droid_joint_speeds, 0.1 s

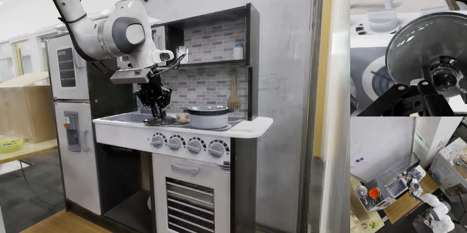R joints -14 29 12 -117 -12 164 6, 681 -19 39, 34 1 -94, 0 100 1, 31. Camera 114 -472 145, 81 56 -16, 56 -83 -4

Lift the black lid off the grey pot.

[-0.04, 0.00, 0.04, 0.01, -0.05, -0.01, 0.04, 1.00]
